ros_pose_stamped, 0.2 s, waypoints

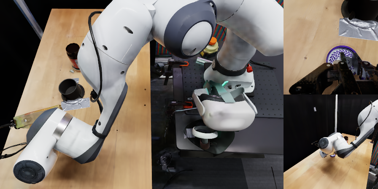R 659 258 36, 24 -60 -76, -93 -36 -1, 19. Camera 320 480 745, 3 -46 -89, -100 -7 0
pose: {position: {x: 0.6589, y: 0.2585, z: 0.0359}, orientation: {x: 0.772, y: -0.533, z: 0.286, w: 0.192}}
gripper: {position: 0.0187}

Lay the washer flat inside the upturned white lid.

pose: {position: {x: 0.6659, y: 0.2560, z: 0.0353}, orientation: {x: 0.775, y: -0.531, z: 0.281, w: 0.198}}
gripper: {position: 0.0000}
